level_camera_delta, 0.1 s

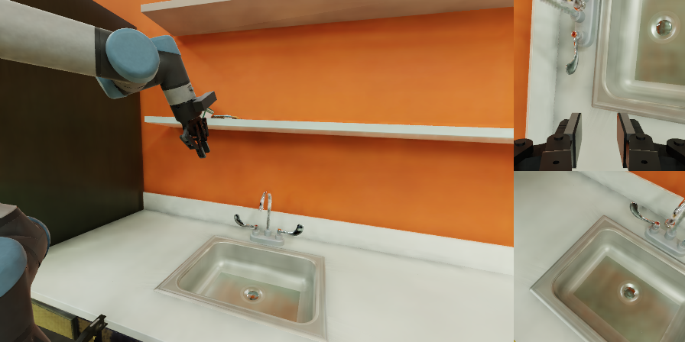R -166 53 656, 26 88 40, -17 45 -88, 26. Camera 456, 1 17 99, 100 -5 0

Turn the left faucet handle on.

R555569576492499495500
